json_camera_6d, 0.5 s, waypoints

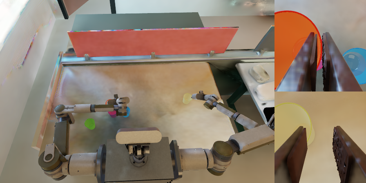R 503 53 1411, -8 4 100, 99 14 7, 26. L -170 85 1284, -27 9 96, 95 -16 28, 4. Camera 1335, 1 -54 -84
{"right": {"position": [0.503, 0.053, 1.411], "rotation": [0.138, -0.989, 0.053, 0.988, 0.141, 0.070], "gripper": 0.026}, "left": {"position": [-0.170, 0.085, 1.284], "rotation": [-0.179, -0.983, 0.046, 0.946, -0.159, 0.281], "gripper": 0.004}}

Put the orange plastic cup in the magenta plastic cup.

{"right": {"position": [0.487, 0.052, 1.440], "rotation": [0.137, -0.989, 0.054, 0.988, 0.140, 0.070], "gripper": 0.027}, "left": {"position": [-0.171, 0.118, 1.331], "rotation": [-0.179, -0.983, 0.047, 0.946, -0.159, 0.282], "gripper": 0.000}}
